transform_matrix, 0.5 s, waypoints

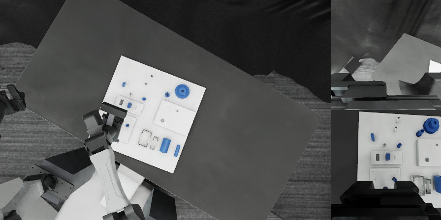R 320 105 49, 38 -1 -93, 12 -99 6, 13. L 274 451 221, 60 44 -67, 57 -82 -3, 74. Camera 442 -57 1194, 4 2 -100, 47 -88 0
right matrix: 0.919 0.120 0.376 0.320 0.132 -0.991 -0.008 0.105 0.372 0.057 -0.926 0.049; gripper: 0.013
left matrix: 0.567 0.567 0.597 0.274 0.365 -0.823 0.435 0.451 0.738 -0.029 -0.674 0.221; gripper: 0.074

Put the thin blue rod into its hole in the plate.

right matrix: 0.911 0.117 0.395 0.321 0.122 -0.992 0.013 0.107 0.393 0.037 -0.919 0.062; gripper: 0.032
left matrix: 0.568 0.567 0.597 0.274 0.366 -0.823 0.434 0.451 0.738 -0.028 -0.675 0.221
